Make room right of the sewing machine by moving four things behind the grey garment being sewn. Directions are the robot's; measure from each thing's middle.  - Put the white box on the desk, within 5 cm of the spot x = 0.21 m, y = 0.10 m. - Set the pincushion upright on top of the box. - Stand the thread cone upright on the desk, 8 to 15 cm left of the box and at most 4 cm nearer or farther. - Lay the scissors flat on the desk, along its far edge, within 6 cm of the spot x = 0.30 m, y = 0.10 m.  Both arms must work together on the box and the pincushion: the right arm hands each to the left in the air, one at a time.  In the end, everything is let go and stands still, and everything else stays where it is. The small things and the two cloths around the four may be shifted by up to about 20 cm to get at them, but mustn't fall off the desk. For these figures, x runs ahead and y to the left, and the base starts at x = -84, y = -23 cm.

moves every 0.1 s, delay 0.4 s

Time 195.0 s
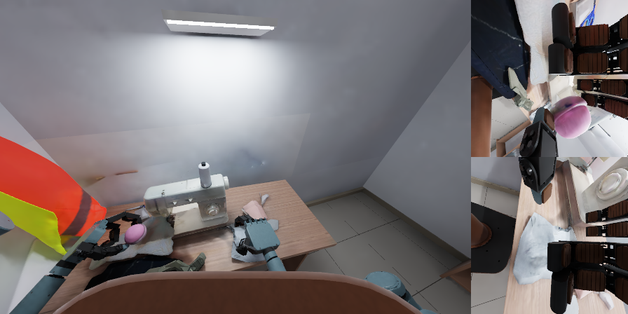C532 R506645319461592495489490401081e599614272 L400619310566574511481503598058e343568272 E500534

hold
hold
L499503503500500501500e500500500
L497512512500498504500e501503501
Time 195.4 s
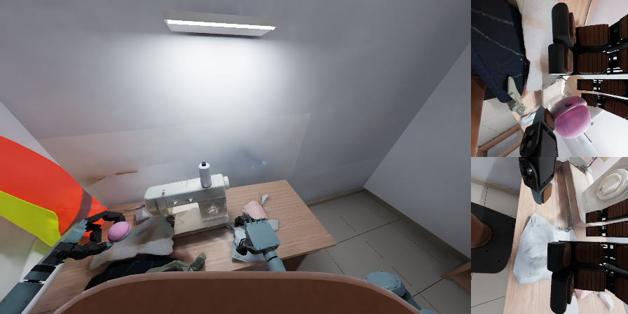C532 R506645319461592495489490401081e599614272 L391616310565574517472503596058e340565267 E500534

L492522524500496506500e503508502
L487529536499493507500e505511503
L481534545498490508500e506514503
L475534551497487506500e508516504
L470533553496484504500e509517504
L467531552495483501500e509518504
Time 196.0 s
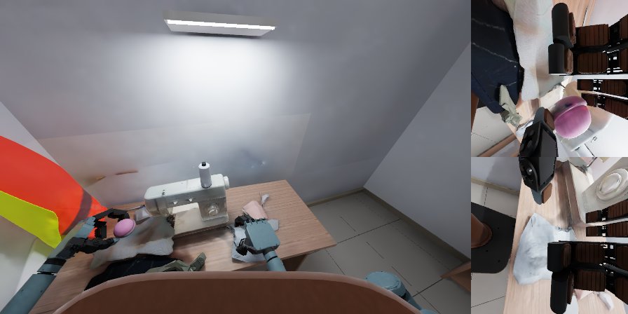C532 R506645319461592495489490401081e599614272 L388623317559578519468501595058e341567268 E500534

L466527547495482498500e510516504
L468523539495483496500e509515504
L473519530495485494500e508512504
L479514521497488494500e506509503
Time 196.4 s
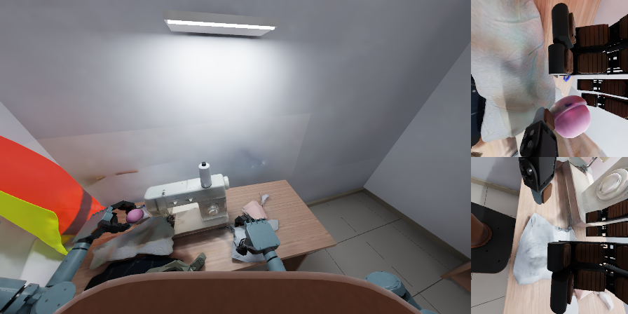C532 R506645319461592495489490401081e599614272 L377638339549584526449503586058e344573270 E500534

L488507512499493496500e504506502
L496503504e501502500
hold
hold
